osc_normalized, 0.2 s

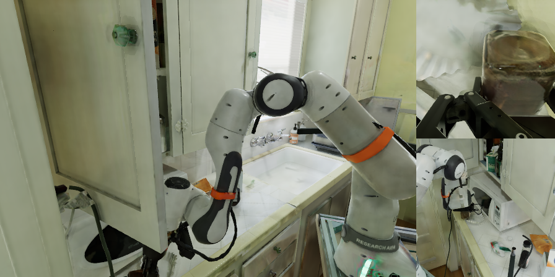R 614 209 47, 30 18 -94, -54 84 -1, 68. Camera 251 682 684, 30 -91 -30, -95 -31 0

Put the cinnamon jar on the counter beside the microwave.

[-0.028, -0.009, 0.164, 0.000, 0.000, 0.000, 0.32]
